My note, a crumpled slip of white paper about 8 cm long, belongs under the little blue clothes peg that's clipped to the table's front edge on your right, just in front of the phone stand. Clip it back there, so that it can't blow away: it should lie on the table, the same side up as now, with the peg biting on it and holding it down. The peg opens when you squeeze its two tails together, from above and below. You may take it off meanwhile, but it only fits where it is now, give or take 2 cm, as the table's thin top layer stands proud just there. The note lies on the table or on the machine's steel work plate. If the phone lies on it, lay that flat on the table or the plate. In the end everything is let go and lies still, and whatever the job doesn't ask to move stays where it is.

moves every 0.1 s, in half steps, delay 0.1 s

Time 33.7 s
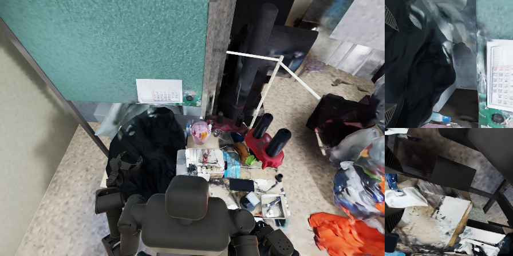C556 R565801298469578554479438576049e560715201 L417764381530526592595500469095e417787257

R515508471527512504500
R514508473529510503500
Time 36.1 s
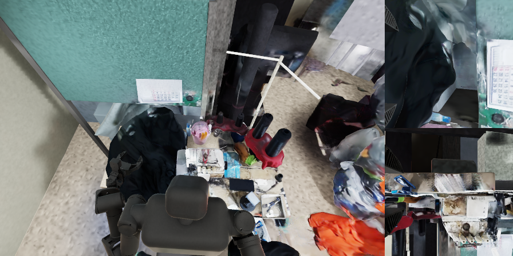C556 R571810293480504598499400504049e573729205 L417764381530526592595500469095e417787257

R498506502e526504508
R496506501
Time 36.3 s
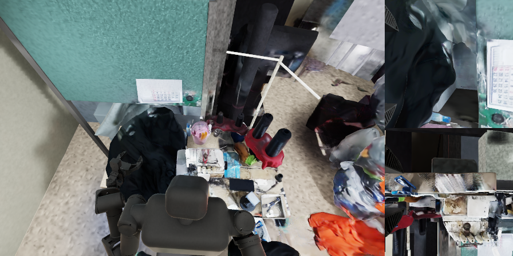C556 R571811293480503598500400503049e575730205 L417764381530526592595500469095e417787257

R496506501502500502500
R498506502
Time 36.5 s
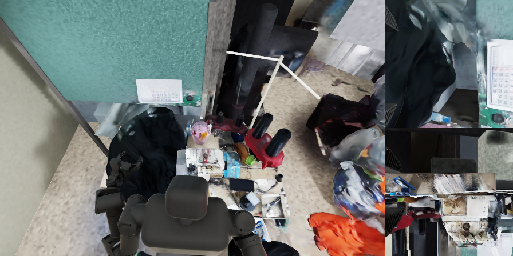C556 R571811294480502598500400502049e576730206 L417764381530526592595500469095e417787257

R498504502
R498504500502498500500e515504506
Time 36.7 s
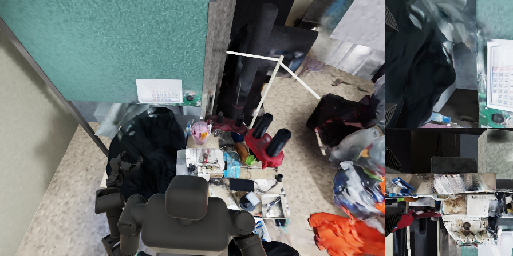C556 R571811294480501598500400501049e576731206 L417764381530526592595500469095e417787257

R498504502e515506508
R498506502
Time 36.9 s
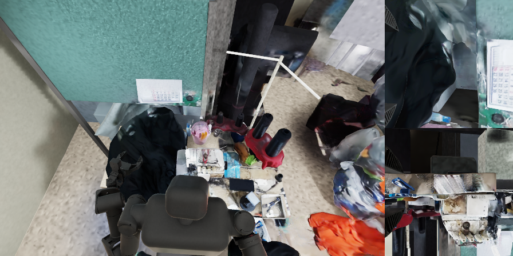C556 R571811295479500598500400500049e577732206 L417764381530526592595500469095e417787257

R498506502502500502500
R498504500
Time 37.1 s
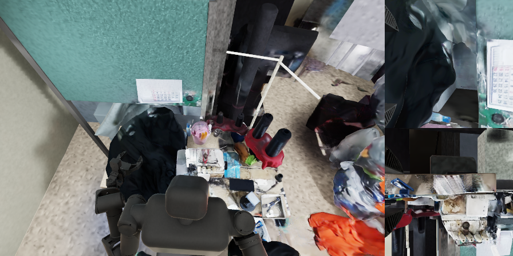C556 R571812295479499598500400499049e578732207 L417764381530526592595500469095e417787257

hold
R499502496
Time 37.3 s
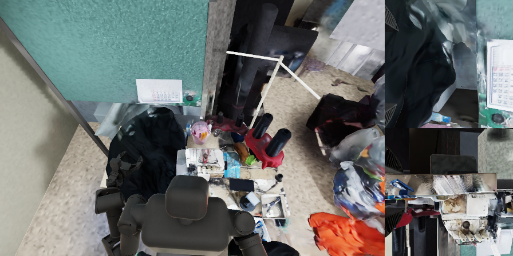C556 R571812295479499598500400499049e578733207 L417764381530526592595500469095e417787257

R499502496
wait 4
R498504498498500500489
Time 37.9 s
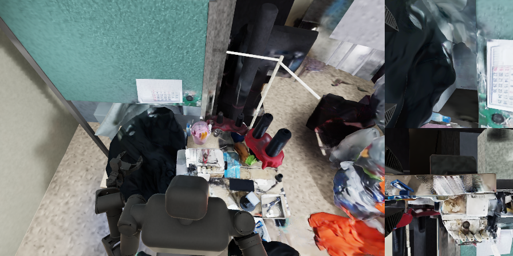C556 R571812295479499598501400499049e578733207 L417764381530526592595500469095e417787257

R497508496498500500489
R499506494500500500480
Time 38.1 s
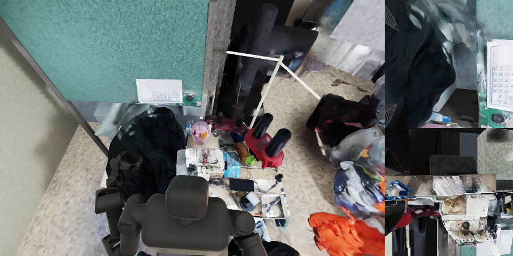C556 R571813294479500598501400500042e578733207 L417764381530526592595500469095e417787257

R501500494500500500485
R501496496500500500477
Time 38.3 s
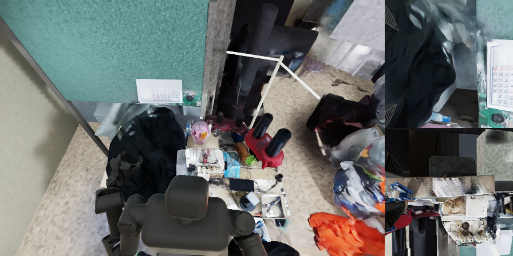C556 R571813294479499598501400500031e578733207 L417764381530526592595500469095e417787257

R501492496500500500483
R502488500500500500475
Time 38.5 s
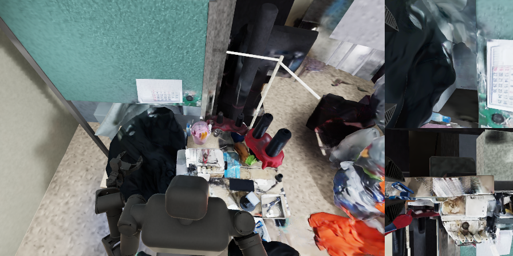C556 R571812293479500598501400500020e578732207 L417764381530526592595500469095e417787257

R502486500502502500480
R500492502502502500487
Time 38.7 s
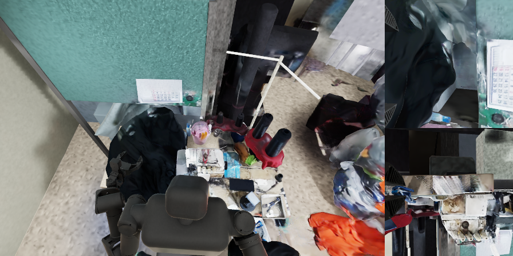C556 R571811293479500598501400500012e577732206 L417764381530526592595500469095e417787257

R502496502500502500489e509496503
R494498503500512500489e485496494
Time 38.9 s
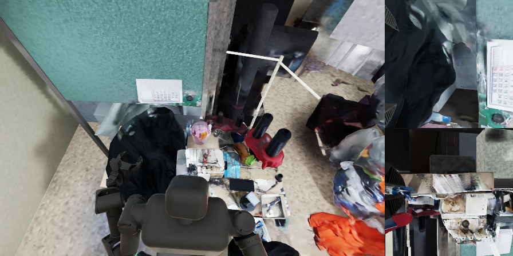C556 R571811293480500598501400500011e577731206 L417764381530526592595500469095e417787257

R485498505500524500489
R479498506500530500490
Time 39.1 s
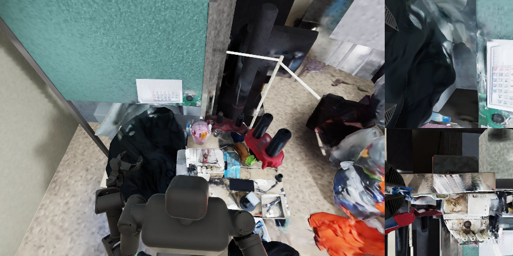C556 R570811293488500599500400500011e573731205 L417764381530526592595500469095e417787257

R479496508502530500490
R481494507502526502490e473502494
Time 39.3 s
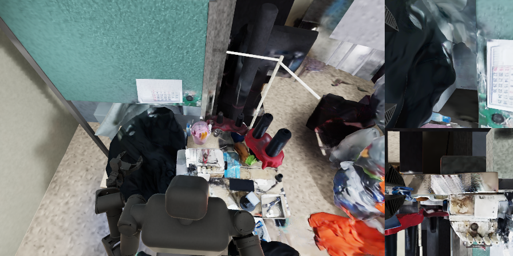C556 R568811293498500600500400500011e567731203 L417764381530526592595500469095e417787257

R483496509502524502490e490502500
R486496511500516502490
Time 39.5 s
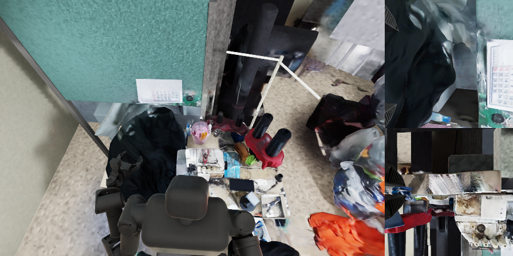C556 R567811293507500600500400500011e564731203 L417764381530526592595500469095e417787257

R488496512502510502490
R494496511e515504504
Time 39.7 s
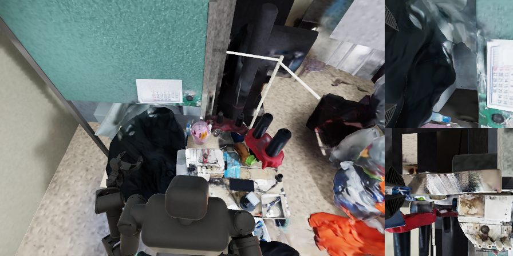C556 R566811293511500599500400500011e564731203 L417764381530526592595500469095e417787257

R496496511e523504504
R496498511502498502514
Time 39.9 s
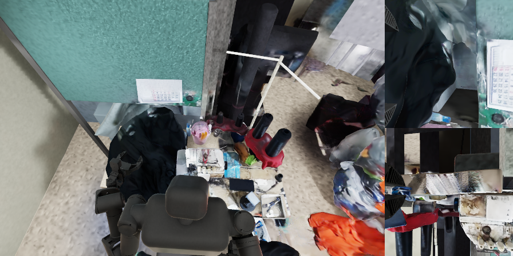C556 R566811293512500599500400500011e565732203 L417764381530526592595500469095e417787257

R496498511502498502507
R499502508502500500515
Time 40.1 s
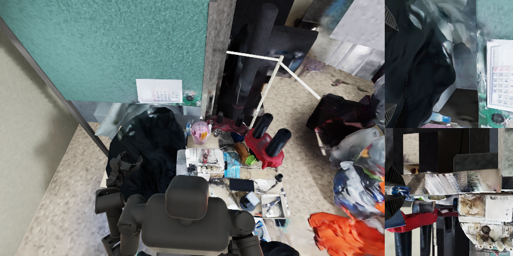C556 R565811294511500599500400500019e566732203 L417764381530526592595500469095e417787257

R501504504500500500509e530508509
R500506502500500500538e536508510
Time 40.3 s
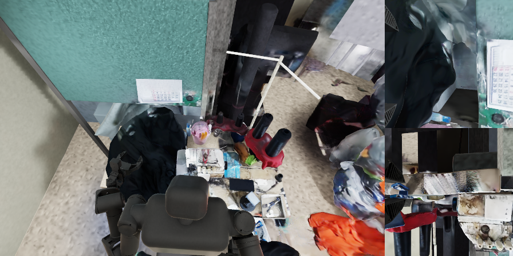C556 R566812294512500599500400500026e568733204 L417764381530526592595500469095e417787257

R496504501500500500534
R500504498500500500525
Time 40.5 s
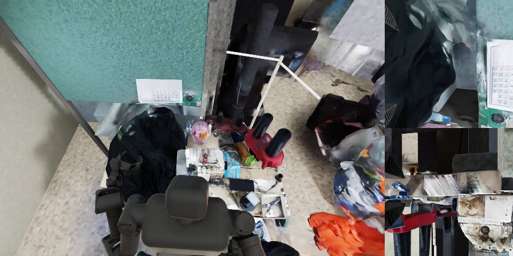C556 R565812294511500599500400500050e570733204 L417764381530526592595500469095e417787257

R502502498500500500510
R499488482
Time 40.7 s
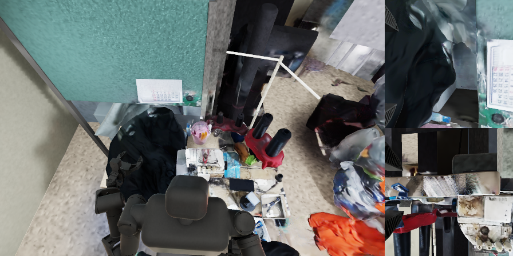C556 R565813294511500599500400500059e570733204 L417764381530526592595500469095e417787257

R498476466e518470499
R498454450e522444498
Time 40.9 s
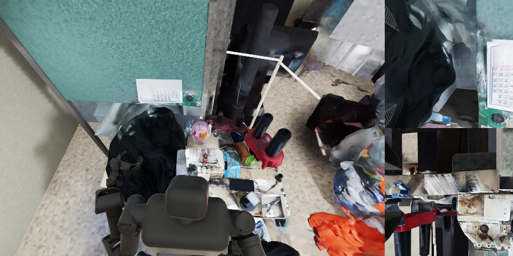C556 R565810290511499599500400499060e572730204 L417764381530526592595500469095e417787257

R493438444
R496462464
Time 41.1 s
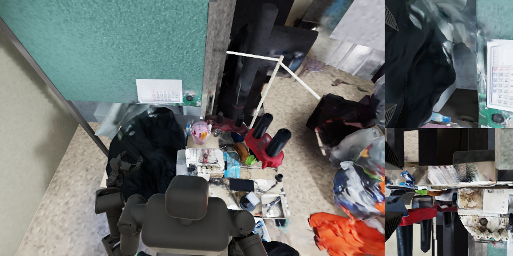C556 R564804285511499599500400499060e573724204 L417764381530526592595500469095e417787257

R500488490
R502496502
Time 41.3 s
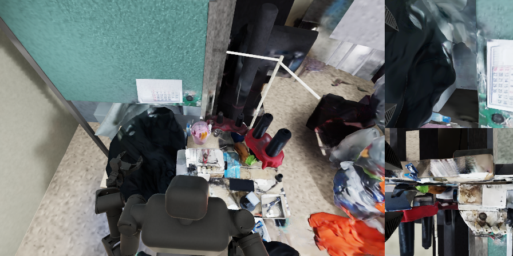C556 R564803283511500599501400500060e573721204 L417764381530526592595500469095e417787257

hold
hold
